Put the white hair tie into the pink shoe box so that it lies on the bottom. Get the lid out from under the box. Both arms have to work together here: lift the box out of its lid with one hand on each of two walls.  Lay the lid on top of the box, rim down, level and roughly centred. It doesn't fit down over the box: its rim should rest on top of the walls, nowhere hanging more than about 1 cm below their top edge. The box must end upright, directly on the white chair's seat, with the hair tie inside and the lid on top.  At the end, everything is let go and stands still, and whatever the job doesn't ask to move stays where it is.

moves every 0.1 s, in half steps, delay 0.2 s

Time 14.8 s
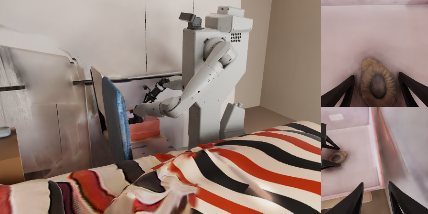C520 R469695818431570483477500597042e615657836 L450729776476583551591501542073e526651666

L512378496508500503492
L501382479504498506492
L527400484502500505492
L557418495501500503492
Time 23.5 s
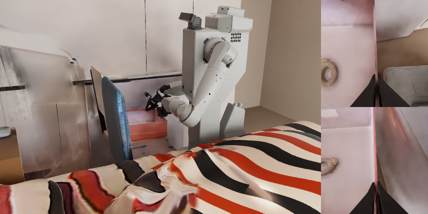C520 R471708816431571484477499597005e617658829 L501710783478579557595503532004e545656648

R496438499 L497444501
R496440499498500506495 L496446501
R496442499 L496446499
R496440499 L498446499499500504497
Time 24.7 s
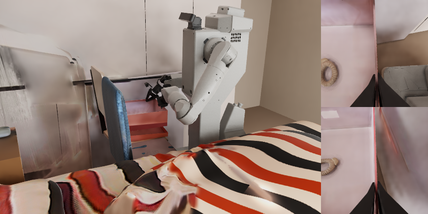C520 R472689816432571483477501597005e617657830 L501690782479579557595502532004e541652647

hold
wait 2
R500498500500500500528
R500500500500500500528
R501502498500500500520
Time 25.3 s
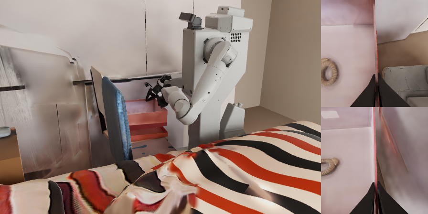C520 R472688816431570484477500597008e617657830 L501690783479579557595502532004e541652647

R502506501 L491494501
R501504503 L487492500
R501504503 L490494498
R502504501 L494496500
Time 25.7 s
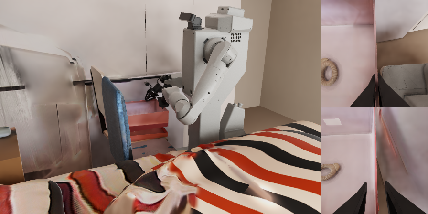C520 R471687815430569484477500597031e618657830 L503691783481580557595501531004e541653647

R496472499498500506505
R492440499497500514505
R494446500497500514500 Le479480492
R499476496498498506500 L510500472e491470465
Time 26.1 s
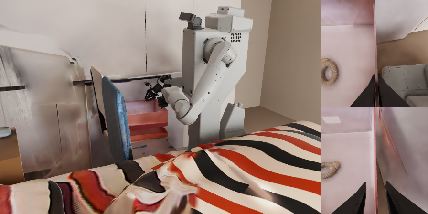C520 R471685816429568484477499597034e618657830 L502691783480580557595502532004e541652646

R503502499 L519498443
R503504499 L520500427
R510514502505496508500 L524514417496496499497
R518522504511492517500 L527512420
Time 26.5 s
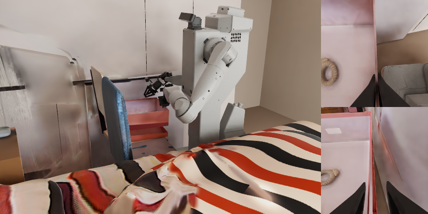C520 R469679816425564483477499597035e619656830 L505689778479579558595503531004e541648641

R525534507513490516500 L525506426500496500497
R526536510513490516500e541470487 L521506425
R523532508513490517500e537476475 L520508422
R523532506511492517500 L522510423
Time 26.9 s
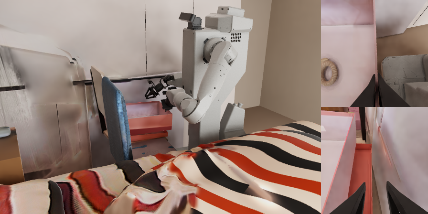C520 R471682816420557483473491596035e623652831 L509690766479579557595502532004e548643629

R526534505511490517505 L518510421498494499497e572474443
R525534507513490517505 L518508421e583478447
R523532508513492517500e522488474 L522512423
R523530506513490517500e519492466 L534518425500496494497
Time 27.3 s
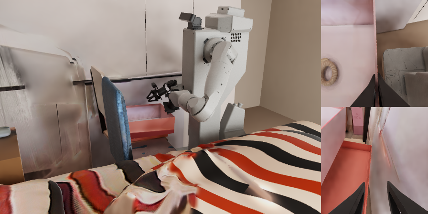C520 R475687817414547481468478592037e630647829 L513690752478579557595503532004e558637618

R523532506513492517500 L528512423e584468456
R521530506513492517500 L515504423e588474462
R521530508513490517500 L518510421498494499497
R523530506512490519500 L536518424500496494497
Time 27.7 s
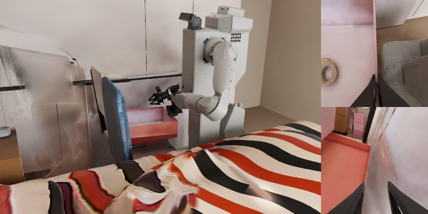C520 R479693819409535479466463586039e633645824 L516691736476579557594504534004e574630608

R521530506513490517500e504502482 L530512428502496494497e585464471
R522532504513490517505e501506479 L519506424e587464476
R519530505512492519505 L519508420
R517528506512492519500 L537516426500496494497
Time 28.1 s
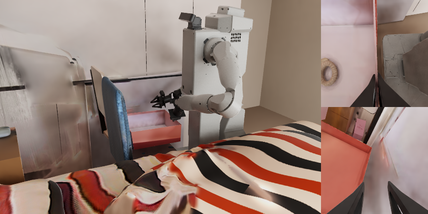C520 R483698819407525474465450579040e634644824 L520692723476579557594503535004e589623602

R516530502515492516500 L532514424498496495497
R517530500517494517500 L522508423e573454486
R515528499518496515500 L519504426500496500497e572456490
R520536499522496516506 L520510452501494498497e549470494
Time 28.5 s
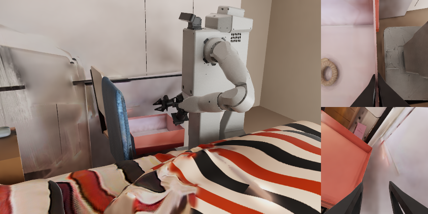C520 R487704821405515471468437571044e634645822 L525693709477579556593502536004e601615598

R525542496527498520506 L525516477501496492497
R525548494529498521507 L513510498502498494497
R526550492529498519500e488510509 L499498504
R521546489529498519506e485506529
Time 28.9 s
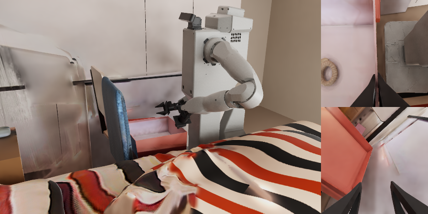C520 R491710821405508470475424559048e633647818 L528695701476580555593502537004e609610597

R518546485534494517500
R513542494536500513505
R509544482535500510500
R505534474532500512505e486510508
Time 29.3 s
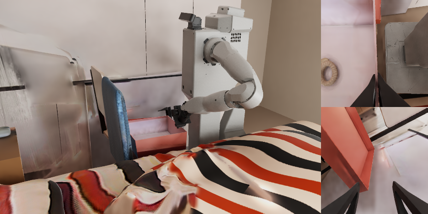C520 R496720819405501470488408537056e630650819 L527694701476580556593502537004e609610597

R502528477526500510500e489508513
R502524484523498506500
R498512499513502505500
R498510495509500503500
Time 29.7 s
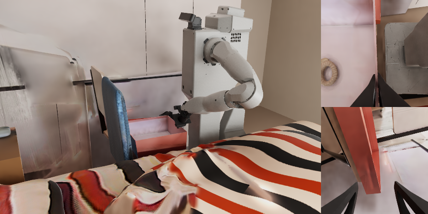C520 R498726813405500469493402519061e629652818 L527694701476579556593502538004e609610597

R499510491511500504500
R500512489514500503500
R500512487511500504500e495502515
R500512489511500504500e493502519
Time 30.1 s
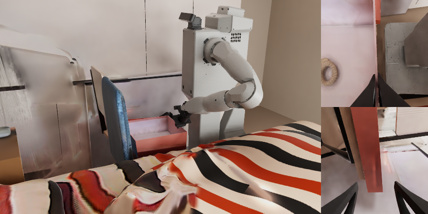C520 R498729814405501470497400508061e627653818 L527694701476579556593502538004e609610597

R501514492512498502500
R497504501508500503500
hold
hold
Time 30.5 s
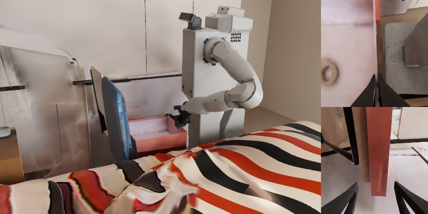C520 R499731811405501470499400501061e626653820 L527694701476579556593502538004e609610597

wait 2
R481498495
R465496491502496501500
R453492489502496501494
R450492490500494500494
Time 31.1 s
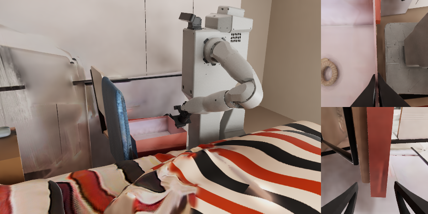C520 R497731811405501470499400500061e625654820 L527694701476579556593502538004e609610597

R469492493497496501460e481510517
R488496498499498502460e491502514
R500500500500500500460
R503500499500500500470
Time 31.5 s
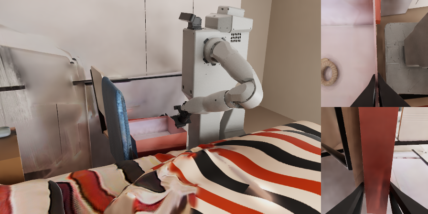C520 R490730809405500468500400500041e621657822 L527694701476579556593502538004e609610597

R503500499500500500470
R503500499500500500470
R497480501491500501490
R493460502482498502490
R490444503478496503490
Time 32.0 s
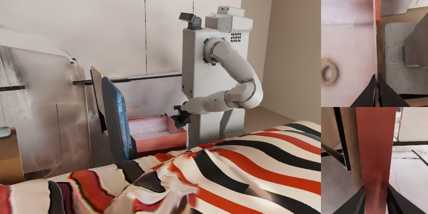C520 R489730810406500467500400500030e621657823 L527694701476579556593502538004e609610597

R489440502477496504490
R492462504486498503490
R497486501
hold
